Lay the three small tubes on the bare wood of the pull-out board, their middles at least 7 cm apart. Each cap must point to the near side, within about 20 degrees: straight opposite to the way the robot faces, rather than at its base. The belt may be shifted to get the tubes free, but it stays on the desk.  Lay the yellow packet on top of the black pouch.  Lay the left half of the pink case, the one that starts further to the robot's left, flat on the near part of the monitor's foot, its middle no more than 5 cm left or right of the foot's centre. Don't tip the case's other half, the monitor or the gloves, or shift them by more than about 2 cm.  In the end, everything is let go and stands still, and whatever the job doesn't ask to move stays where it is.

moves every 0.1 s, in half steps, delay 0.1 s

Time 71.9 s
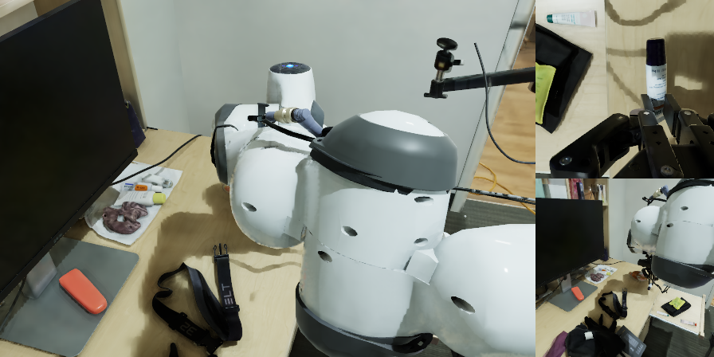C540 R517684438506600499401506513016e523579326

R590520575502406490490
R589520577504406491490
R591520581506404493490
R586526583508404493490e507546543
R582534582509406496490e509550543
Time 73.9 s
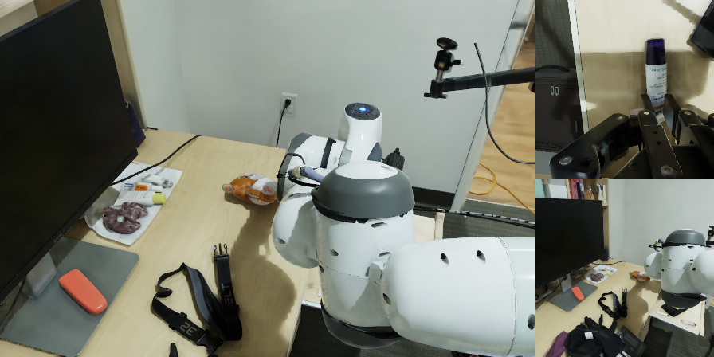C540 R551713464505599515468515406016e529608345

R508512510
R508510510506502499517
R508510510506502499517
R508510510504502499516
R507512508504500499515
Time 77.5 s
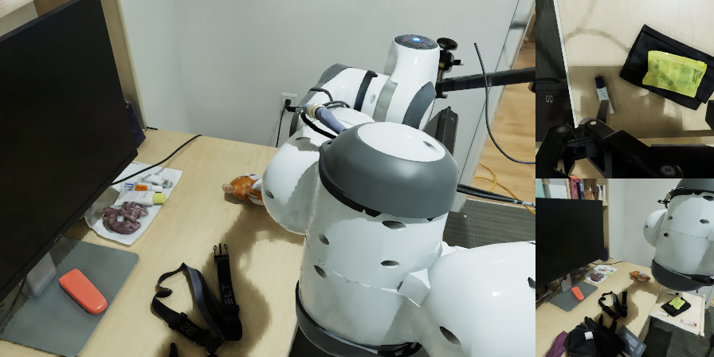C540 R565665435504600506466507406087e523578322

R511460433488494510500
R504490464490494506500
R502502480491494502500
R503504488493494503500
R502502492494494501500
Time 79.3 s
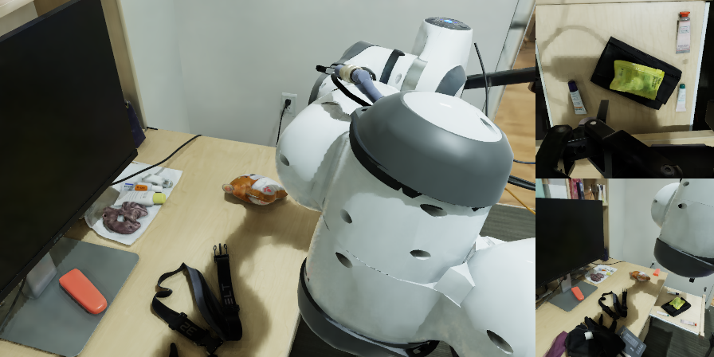C540 R566660426498600500468500405087e525569317

hold
hold
hold
hold
hold
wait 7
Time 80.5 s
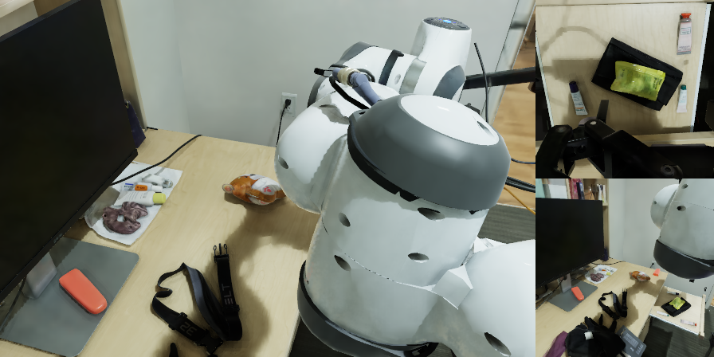C540 R567660426499600500468500405087e524569317

hold
hold
hold
hold
hold
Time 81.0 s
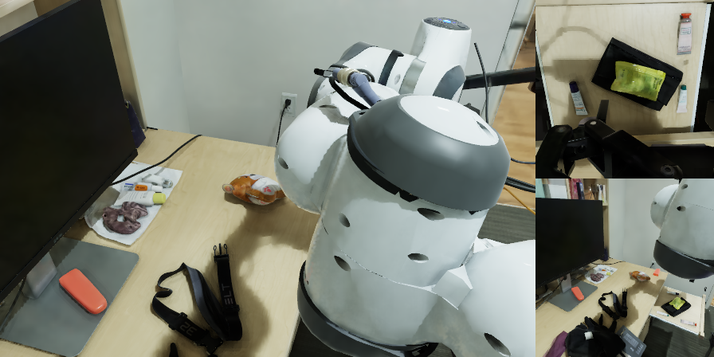C540 R567660426499600500468500405087e524569317

done
